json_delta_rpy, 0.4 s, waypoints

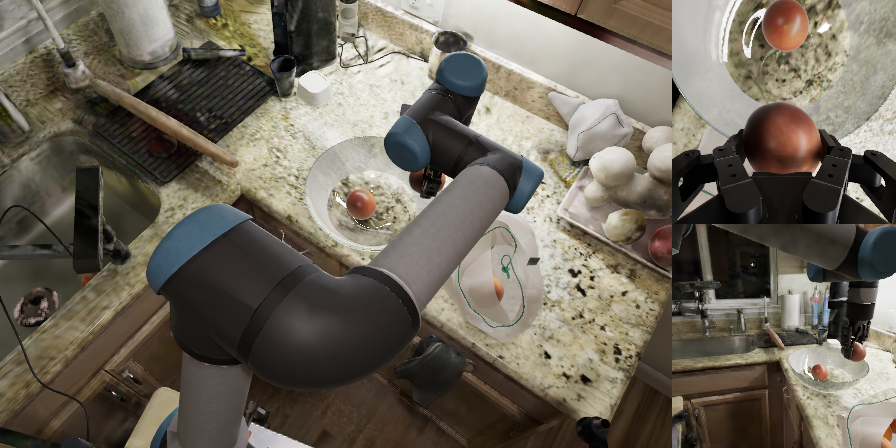R 649 -47 173, 3 4 -100, 98 22 4, 60. Camera 20 -93 1010, 48 18 -86, 36 -93 0

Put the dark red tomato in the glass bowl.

{"arm": {"position": {"x": -2.3, "y": 54.8, "z": 15.9}, "rotation": {"roll": -2.6, "pitch": 1.8, "yaw": -2.8}, "grip": 0.70}}
